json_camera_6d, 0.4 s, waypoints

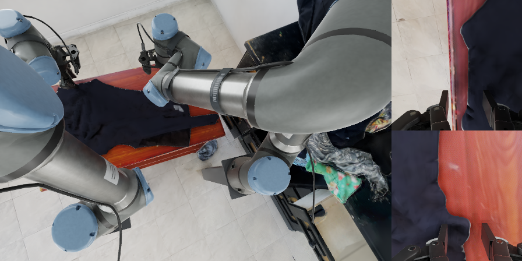R -119 -225 810, -10 23 97, -19 -96 20, 42. L -512 -206 762, -11 23 97, 29 94 -19, 42. Camera 769, 11 -22 -97
{"right": {"position": [-0.119, -0.225, 0.810], "rotation": [-0.976, 0.163, -0.144, -0.191, -0.960, 0.204], "gripper": 0.042}, "left": {"position": [-0.512, -0.206, 0.762], "rotation": [0.952, -0.256, 0.170, 0.286, 0.940, -0.186], "gripper": 0.042}}

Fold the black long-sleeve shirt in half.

{"right": {"position": [-0.119, -0.225, 0.811], "rotation": [-0.976, 0.162, -0.143, -0.190, -0.961, 0.203], "gripper": 0.000}, "left": {"position": [-0.512, -0.206, 0.765], "rotation": [0.951, -0.257, 0.170, 0.287, 0.940, -0.186], "gripper": 0.000}}
